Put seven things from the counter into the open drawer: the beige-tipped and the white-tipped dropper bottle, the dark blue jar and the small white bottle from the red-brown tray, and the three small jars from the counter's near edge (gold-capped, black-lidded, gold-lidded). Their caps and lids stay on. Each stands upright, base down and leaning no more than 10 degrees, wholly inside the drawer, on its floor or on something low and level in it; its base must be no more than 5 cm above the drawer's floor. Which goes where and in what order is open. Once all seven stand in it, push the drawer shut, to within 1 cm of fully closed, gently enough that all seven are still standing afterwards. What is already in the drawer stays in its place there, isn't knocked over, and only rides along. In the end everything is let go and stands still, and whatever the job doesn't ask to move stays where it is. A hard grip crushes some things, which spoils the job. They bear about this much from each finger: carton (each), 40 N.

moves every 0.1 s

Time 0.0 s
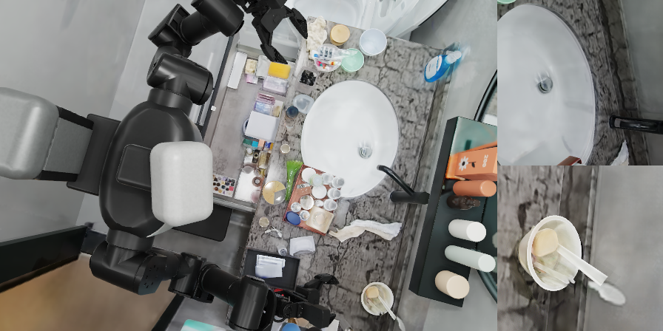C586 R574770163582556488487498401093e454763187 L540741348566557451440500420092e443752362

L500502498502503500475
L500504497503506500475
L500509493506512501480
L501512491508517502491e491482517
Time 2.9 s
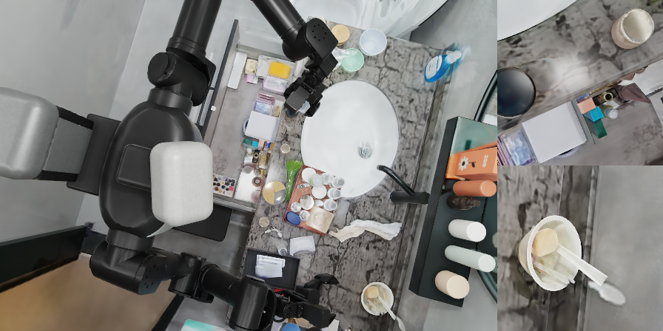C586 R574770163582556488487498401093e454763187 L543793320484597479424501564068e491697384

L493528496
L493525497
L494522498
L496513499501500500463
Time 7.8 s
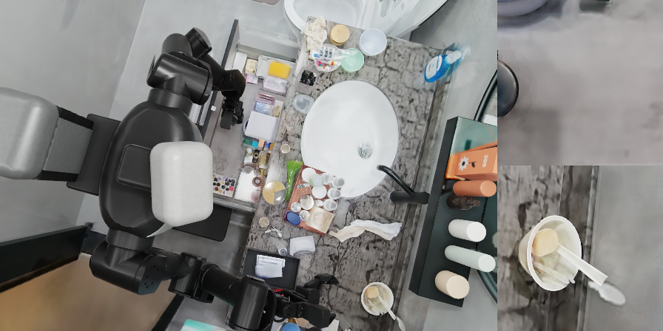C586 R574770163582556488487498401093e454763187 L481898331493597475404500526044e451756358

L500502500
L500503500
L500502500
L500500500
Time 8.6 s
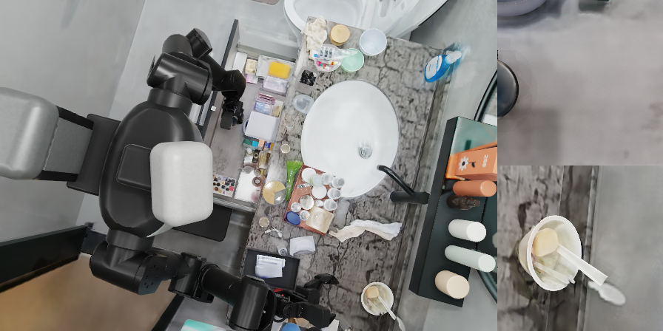C586 R574770163582556488487498401093e454763187 L481898331493597475404500526044e451757358

hold
hold
L500500501500500500521
L500499501500500500521
L500491501500500500518
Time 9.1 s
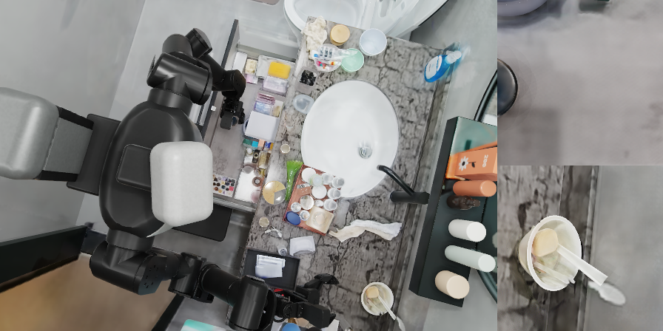C586 R574770163582556488487498401093e454763187 L481897331493597475404500526060e450756359

L500483500500500500507
L500466500
L500452499
L504438497499502500496
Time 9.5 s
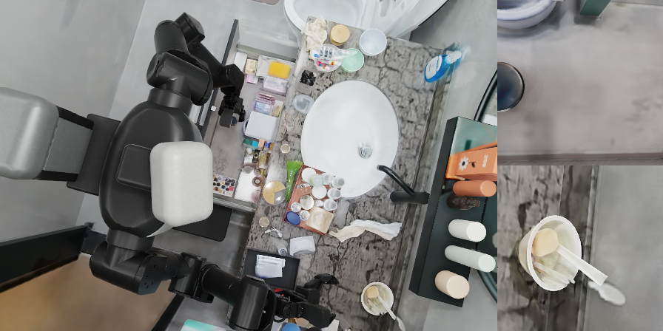C586 R574770163582556488487498401093e454763187 L481882331493597475403499526064e444747368

L506431494
L513429490500504499500
L516430486500505499500
L520430482499506499500
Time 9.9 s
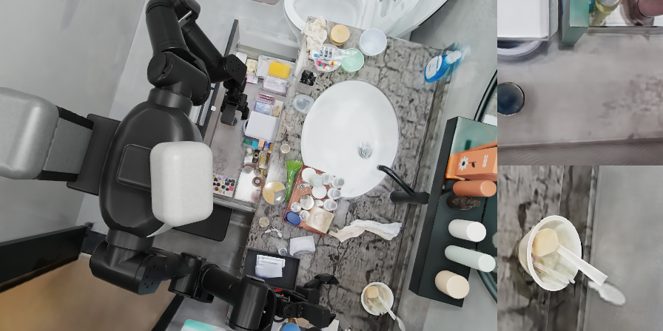C586 R574770163582556488487498401093e454763187 L486854327491597476405499531061e442732379

L521431482499506499500
L522432482499506499500
L522432483499506499500
L523432483500506498500
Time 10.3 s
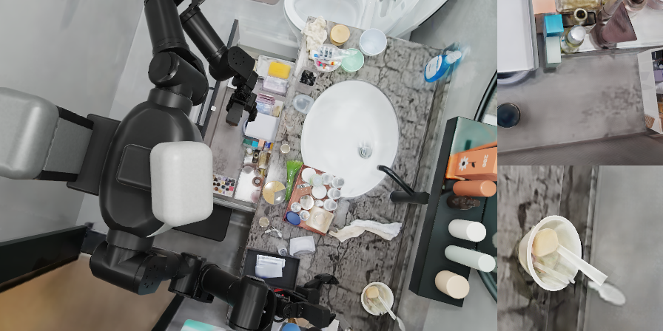C586 R574770163582556488487498401093e454763187 L493827321488596476408498539061e444722385

L523432483500506498500
L524432481499506499500
L527433481499506498500
L536440476500506497500
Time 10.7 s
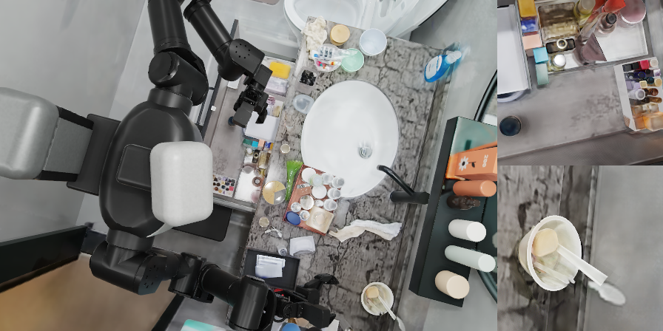C586 R574770163582556488487498401093e454763187 L502801313486596477411498546061e452719386

L543446471500505497500
L552460465500505497500e590484497
L558473462500504497500e592486485
L560488466501502498500e572515472
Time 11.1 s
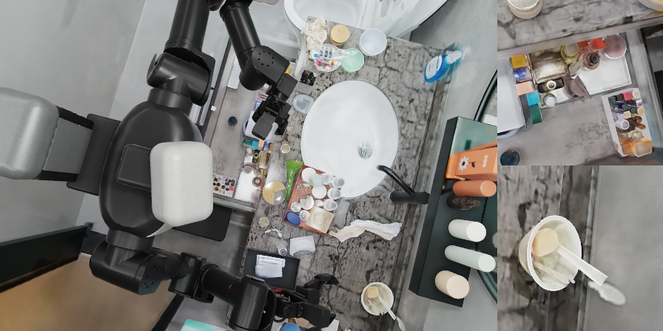C586 R574770163582556488487498401093e454763187 L518788301486596477413500550061e479718384

L562496463e560538460
L556499465e551537460
L546499466e544528464
L526499479e527513478
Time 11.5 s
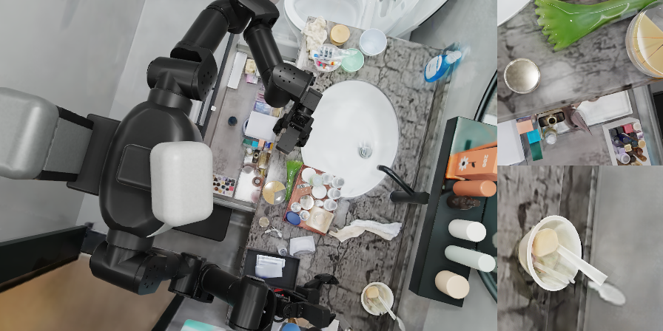C586 R574770163582556488487498401093e454763187 L535787291487596477413500550061e493728374

L508500493
L500500499
hold
hold
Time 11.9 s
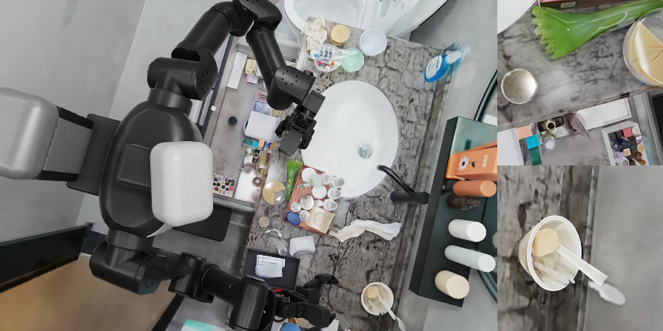C586 R574770163582556488487498401093e454763187 L536787290487596477414500550061e495729372

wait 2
L499511496
L497522492
L494528491
L494528493
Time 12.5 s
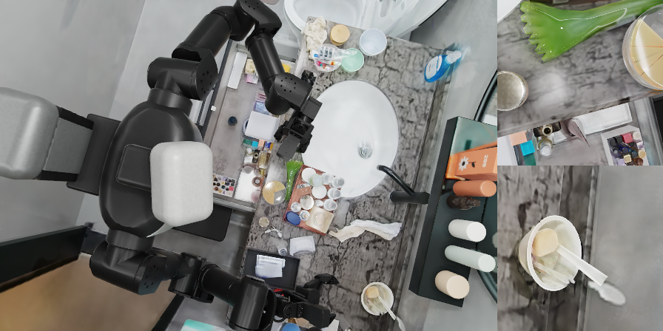C586 R574770163582556488487498401093e454763187 L535795287488597477414501550061e495732370

L494525495
L495523495e501505496
L497514497500500501460e502501498
L498505500501500501460
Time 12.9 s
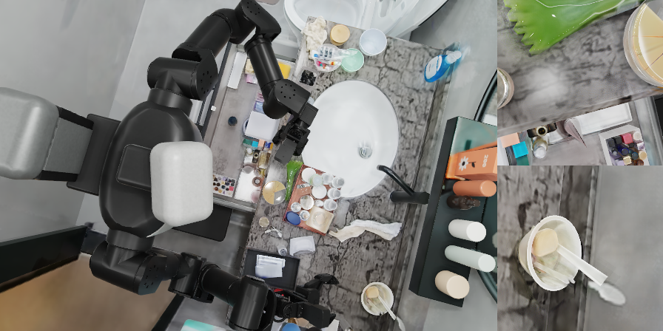C586 R574770163582556488487498401093e454763187 L534802285487596477414500550043e495734369

L500500500500500500469
L500500500500500500487
L500500500500500500488
L500500500500500500488
L500500500500500500488
L500488500
L500475500
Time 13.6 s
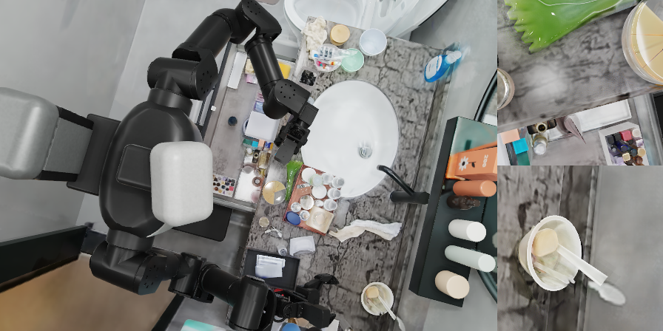C586 R574770163582556488487498401093e454763187 L533799285486596478413499550034e494733370

L488465507
L474464515
L455482526
L445500532
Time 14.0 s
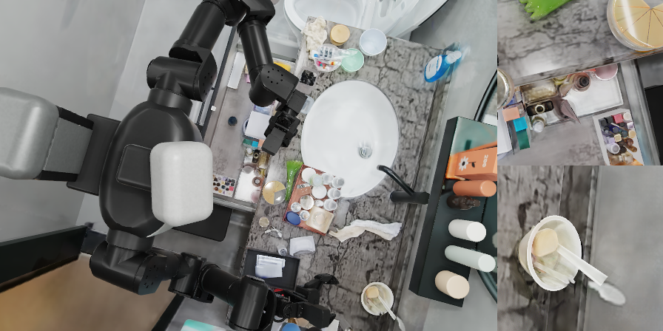C586 R574770163582556488487498401093e454763187 L521790292487596476413501549034e491720378

L439520536502500501490
L444532536502499500490
L454548531503497501490e511448500
L460562529503495501490e497505501
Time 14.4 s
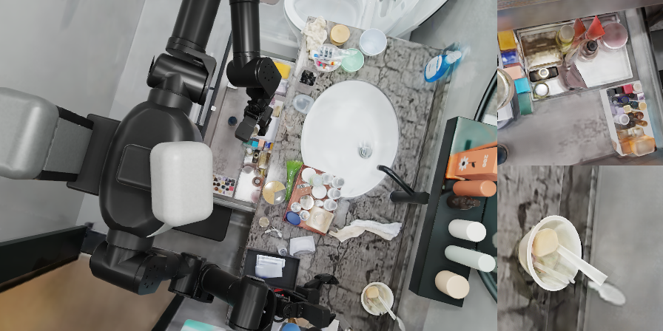C586 R574770163582556488487498401093e454763187 L504804303491597476412503547034e488696385

L460569522502494504490
L465569516501493504490
L467569513500493503490
L468569513500493502490
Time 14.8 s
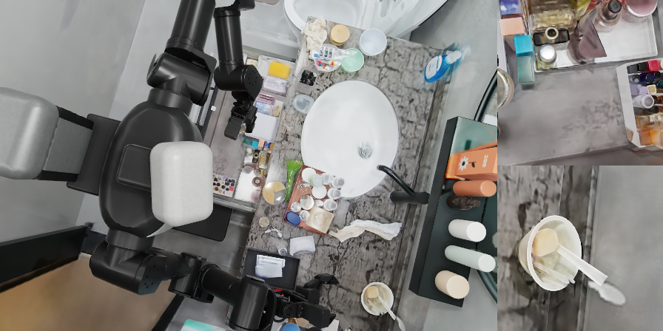C586 R574770163582556488487498401093e454763187 L492831309492597476408502539034e477714386

L469569514500493502490e458547493
L471569514500493502490e458544489
L472570515501492502490
L474569515501493501490
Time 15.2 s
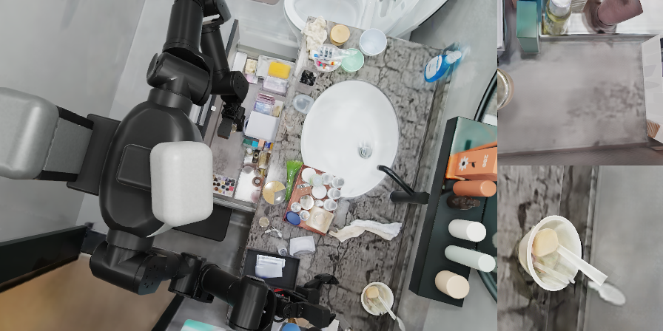C586 R574770163582556488487498401093e454763187 L482859315493597475405501531034e463732381

L479570511500495501490
L486571509500496501490
L494564505
L498556502
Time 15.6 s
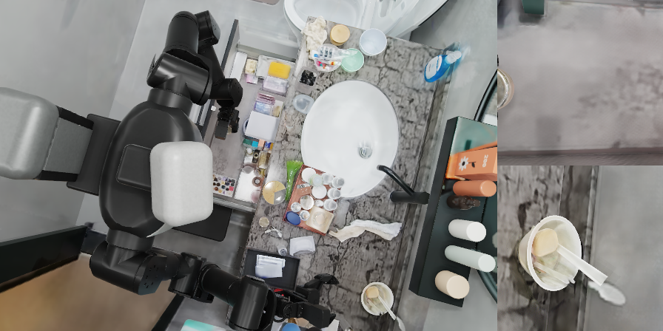C586 R574770163582556488487498401093e454763187 L477885318493596474404500527034e457747370

L501540500
L501527500e498519478
L501519501e498513483
L501515501
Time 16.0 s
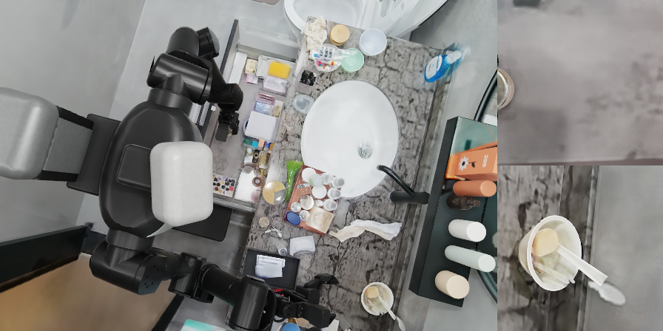C586 R574770163582556488487498401093e454763187 L477896318493596474404500527034e456755362

L503508501
L501503499
hold
hold
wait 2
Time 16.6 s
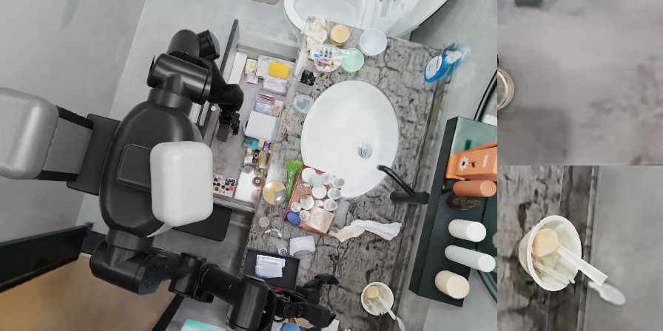C586 R574770163582556488487498401093e454763187 L477897318493596474404500526034e457756360

L500500500500500500521
L500500500500500500521
L500492500500500500517
L500484500500500500507
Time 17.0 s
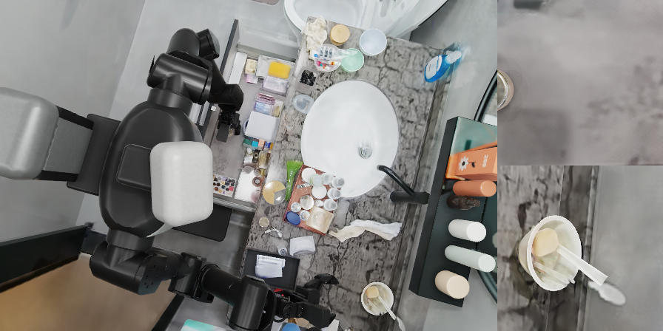C586 R574770163582556488487498401093e454763187 L477896317493596474404500526052e456754362

L500467500
L500454500
L504441495499502500500
L507434491499503500500
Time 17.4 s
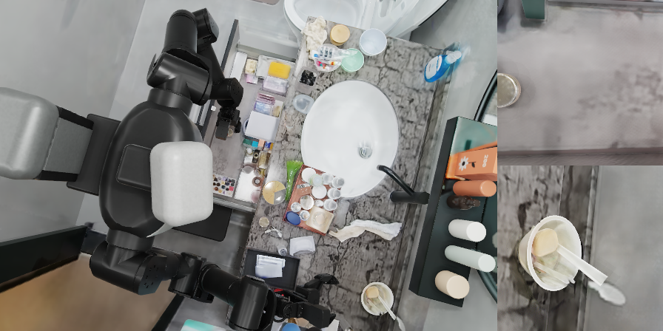C586 R574770163582556488487498401093e454763187 L478877317493597475404500527053e456743373

L516433482498504500500
L521436476497506501500e510474518
L527439471496507501500e513481512
L530441471496506500500
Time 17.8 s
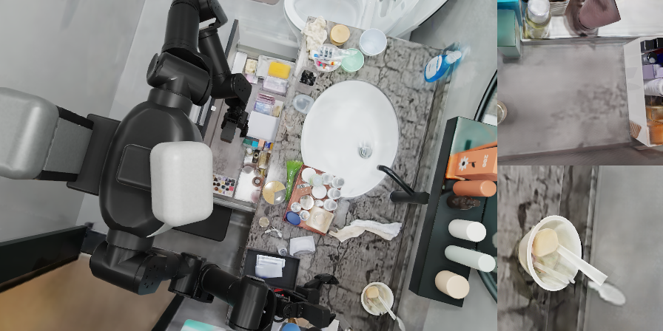C586 R574770163582556488487498401093e454763187 L486852307488595472406498535053e461733380

L529441469496507500500
L528440468497507500500
L522439466497508499500
L517438463497509499500
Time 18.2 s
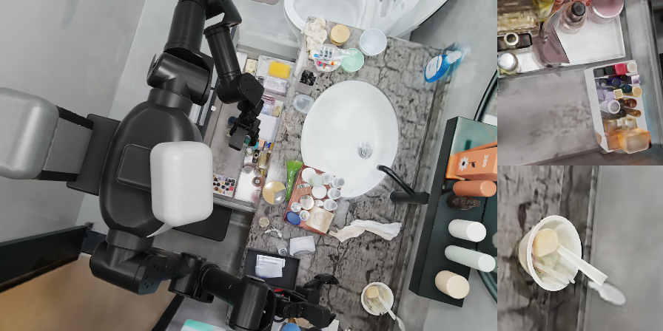C586 R574770163582556488487498401093e454763187 L495828295484594471411498545053e469731381

L509438462498509499500e513514489
L505438459498509499500e514523483
L500440455498509500500
L502441455498509499500
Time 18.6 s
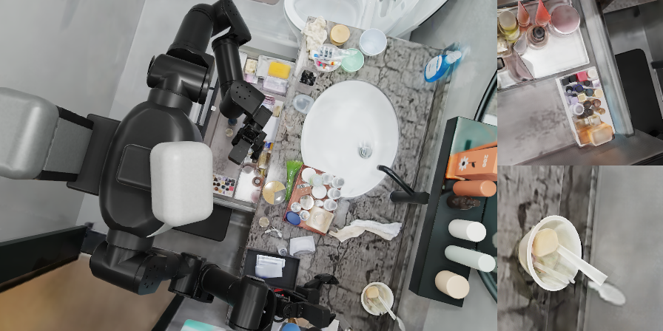C586 R574770163582556488487498401093e454763187 L496804281480594473417498555053e477740372

L505447448497509499500
L510453443498509499500
L517466437498507499500
L523477434498505499500e572491434
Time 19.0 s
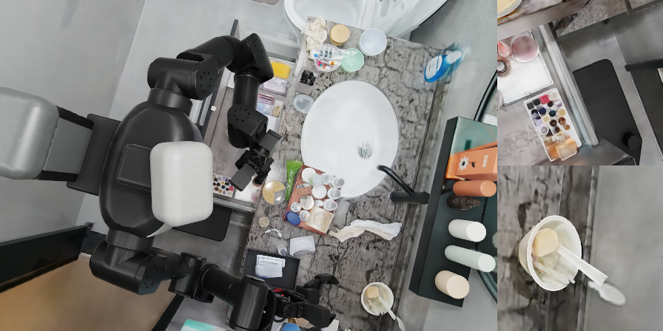C586 R574770163582556488487498401093e454763187 L500788258477593473423499563053e497750349

L529490437500503499500
L533497437
L528502443
L526502449e523487454
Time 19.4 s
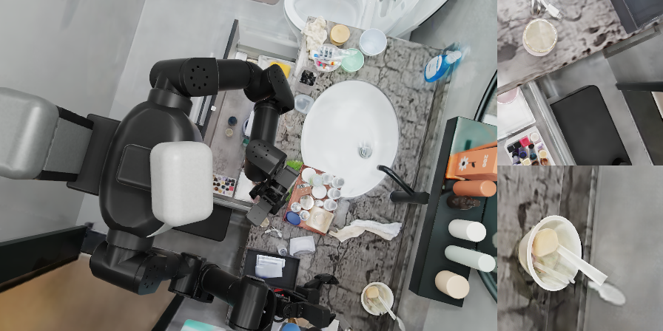C586 R574770163582556488487498401093e454763187 L512787234477594473424500565053e511747326

L519502463e520483469
L516500476
L507501489
L502501497
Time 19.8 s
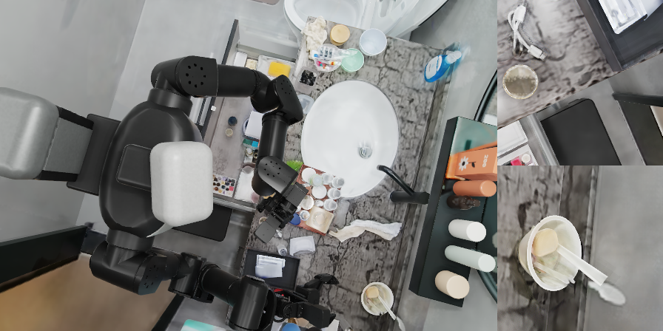C586 R574770163582556488487498401093e454763187 L517787225478594474424500565053e516744318

hold
hold
L498510495
L496520490
L492527489
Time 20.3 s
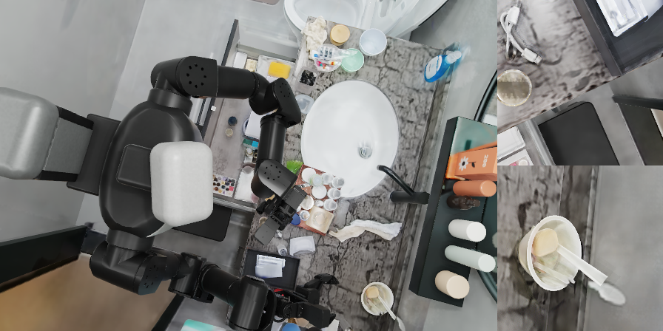C586 R574770163582556488487498401093e454763187 L516792222478594473424501565053e515745316

L492528491e498502495
L493525493e501499497
L496521496
L497513498501500500467
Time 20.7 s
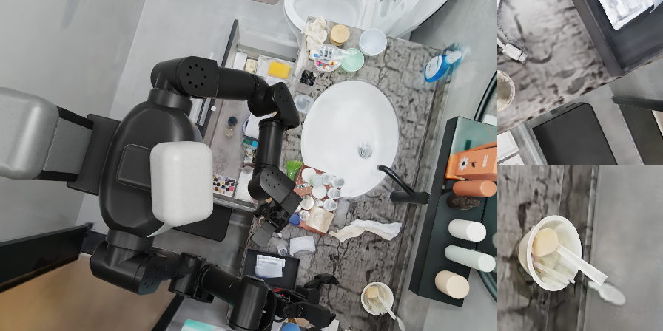C586 R574770163582556488487498401093e454763187 L514801219478594474424500565050e514746315

L497506500500500500467
L499501500500500500475
L499500501500500500488
L499500501500500500488
L499500501500500500488
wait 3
L500488500
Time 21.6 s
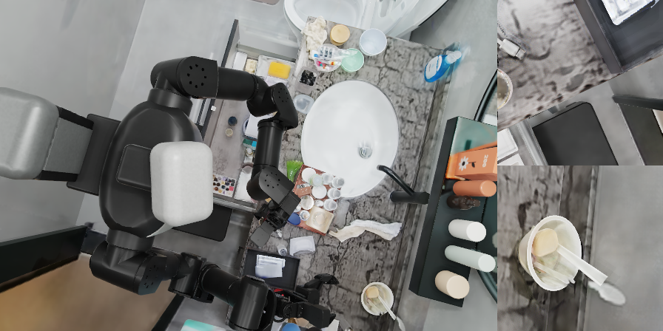C586 R574770163582556488487498401093e454763187 L513801220478594474424500565033e514746315

L500476500
L497463509
L492457519499499499490
L482474540499498499490e510484534
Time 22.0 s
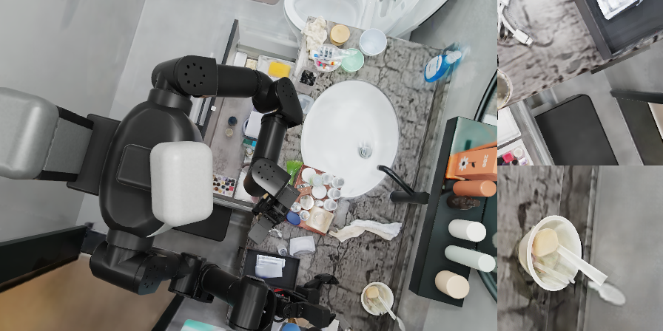C586 R574770163582556488487498401093e454763187 L510789226478594473422500563033e517742320

L474493555499497499490e500491551
L471506566501497500490
L470509564500497500490
L473519562500495501490
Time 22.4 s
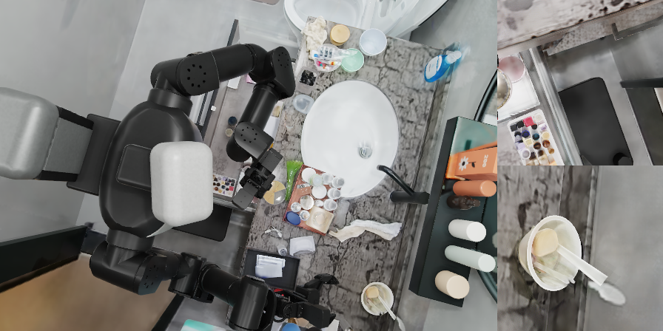C586 R574770163582556488487498401093e454763187 L500791250481594471419501559033e511740343

L475528561501494501490
L482539556501492501490
L487547552501491501490
L493556547501490502490
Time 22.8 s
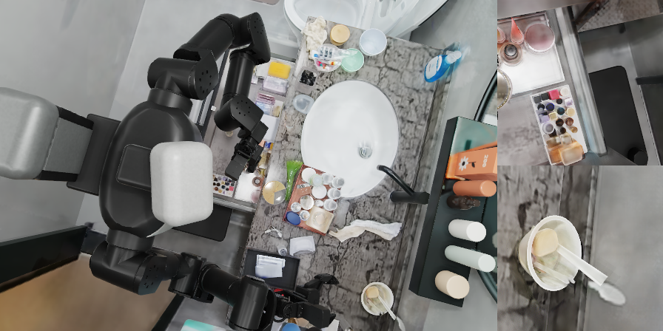C586 R574770163582556488487498401093e454763187 L494807271483594469413501550033e492739367

L497560543501490501490
L496562541502490501490e463488525
L491562540502491501490e469493517
L483563536501492501490
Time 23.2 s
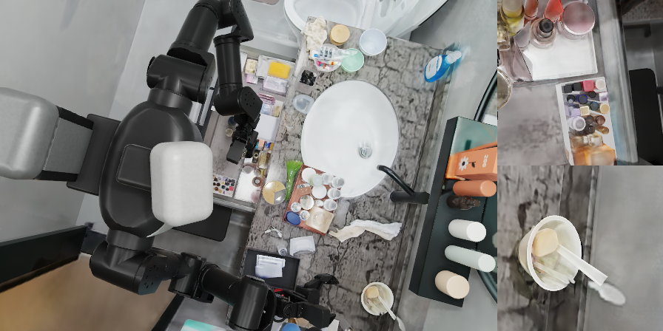C586 R574770163582556488487498401093e454763187 L492831285488594467408502539033e478734377

L478562535502493501490
L472560533502494502490
L469560530501495502490
L467561529501495501490
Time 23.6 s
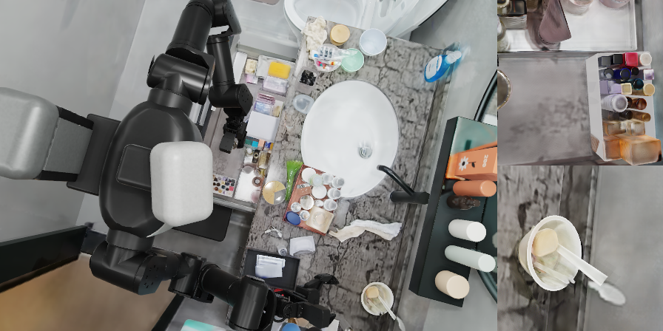C586 R574770163582556488487498401093e454763187 L483855297490594467405501531033e470737377

L468561528501495501490
L474564522501497501490e475527482
L483568516501498501490e477535473
L491561508
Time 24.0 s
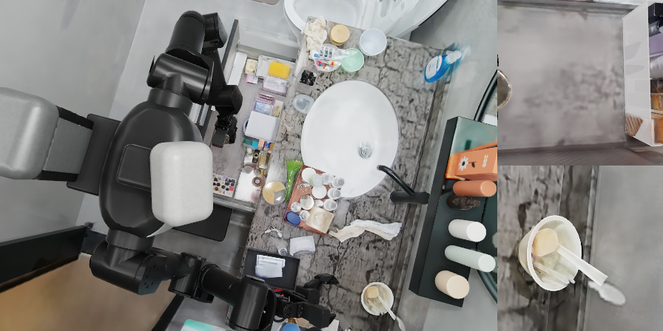C586 R574770163582556488487498401093e454763187 L473881304490594467404500528033e462747370

L499553504
L504537500
L503526500
L502518500
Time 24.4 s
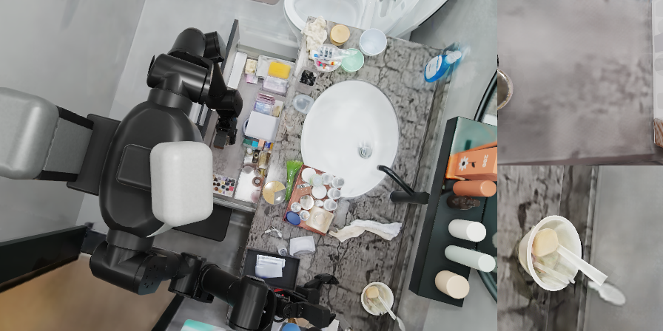C586 R574770163582556488487498401093e454763187 L473895305490594467404500527033e461755360

L502515500
L502508499
L502503499
L501501498
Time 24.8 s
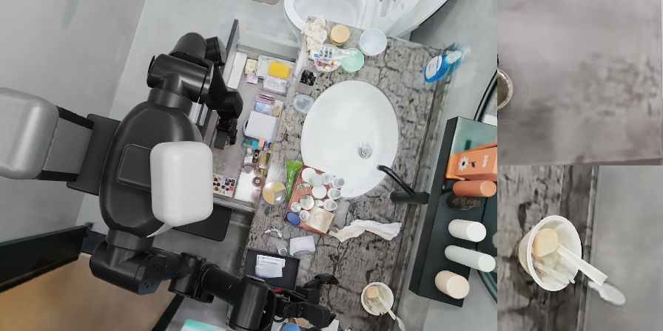C586 R574770163582556488487498401093e454763187 L473897305490594467404500527033e462757358

L501500498
hold
hold
hold
L501500500500499500521
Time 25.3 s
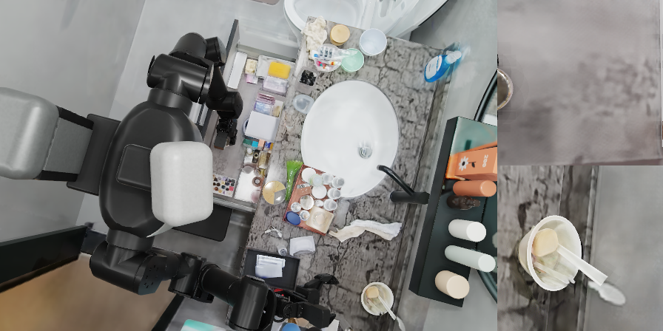C586 R574770163582556488487498401093e454763187 L473898305491594467404500527034e461757358

L501500500500499500521
L501491500500500500517
L500483500500500500507
L500466500
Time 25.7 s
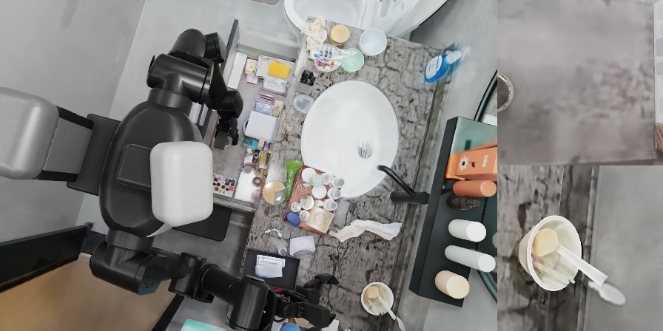C586 R574770163582556488487498401093e454763187 L474893305491594467404500526052e462754362

L499452500
L505438496
L509431494
L520431489499502500500
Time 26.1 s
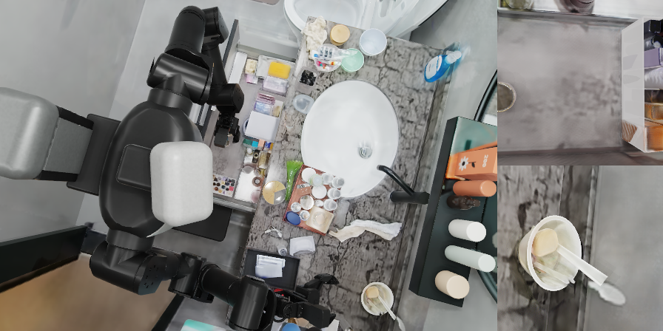C586 R574770163582556488487498401093e454763187 L477869304490594468404499527052e463741375

L526434487e509471520
L534435483e510476515
L535436483499501499500
L533435483
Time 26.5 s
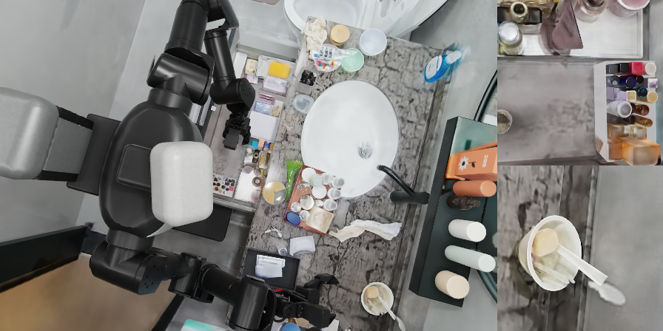C586 R574770163582556488487498401093e454763187 L489843298489594468404498528052e469731381

L531435483499502498500
L524432484499502499479
L520429485499501499479
L514427486499501498483
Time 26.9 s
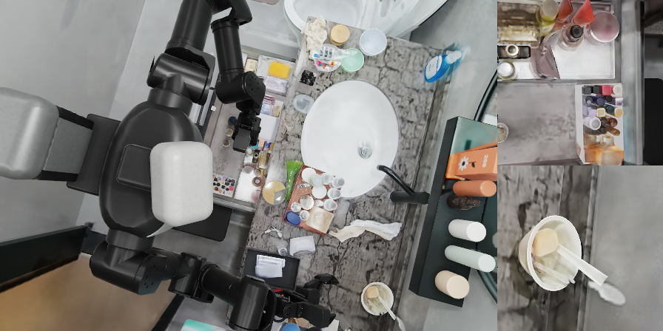C586 R574770163582556488487498401093e454763187 L496816293489594468404498529036e477724383

L510427487499501498493e509488503
L508427486e511498498
L510428484
L517438477497501499500
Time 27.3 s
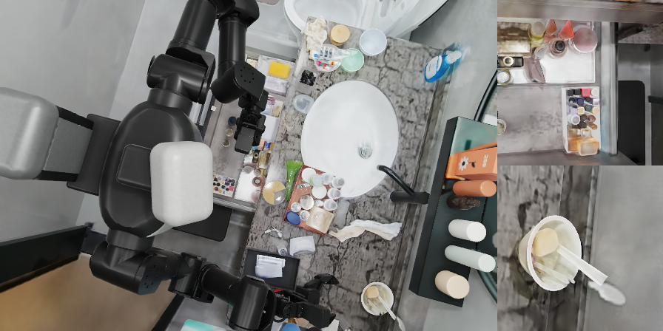C586 R574770163582556488487498401093e454763187 L499788288487594468404497529032e484723380

L516461479498501497500
L519460475499501497500
L529464464498502499500
L528475469497502496500e541503469
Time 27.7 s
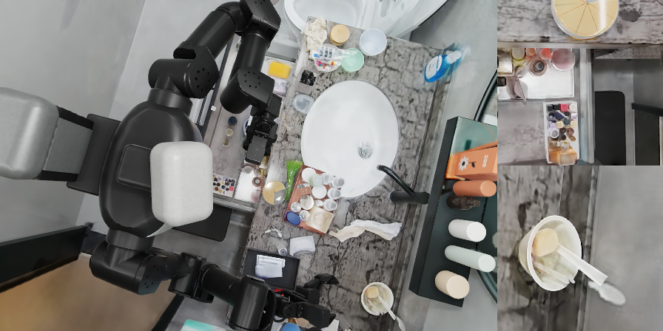C586 R574770163582556488487498401093e454763187 L508775277489593466405499530032e501726370

L513491487
L498500500
hold
hold
L508500491
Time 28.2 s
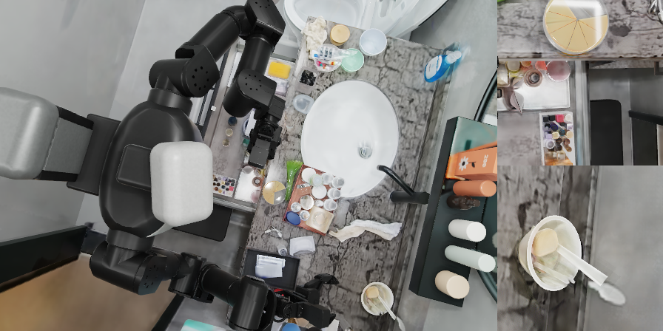C586 R574770163582556488487498401093e454763187 L510773275489593465405501531032e505726366

L517500481
L531500466501500500500
L540500455
L547499448502499500500
